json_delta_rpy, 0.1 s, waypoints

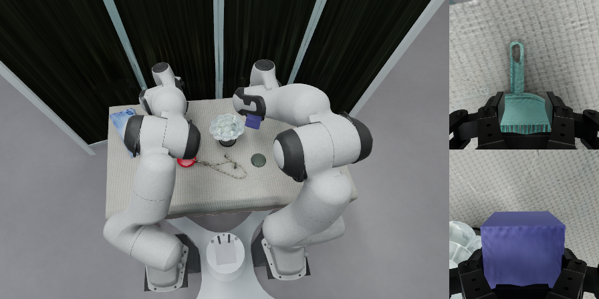R 542 -187 182, 2 1 -100, -38 -92 -2, 64. L 676 188 81, 3 -6 -100, -26 -97 5, 43. Camera -130 -4 1166, 46 -2 -89, -8 -100 -2

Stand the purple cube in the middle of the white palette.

{"right": {"position": {"x": -6.1, "y": 83.5, "z": 17.1}, "rotation": {"roll": -0.6, "pitch": 1.4, "yaw": -1.2}, "grip": 0.28}, "left": {"position": {"x": 10.5, "y": 4.6, "z": -9.2}, "rotation": {"roll": 3.2, "pitch": 2.0, "yaw": 0.7}}}
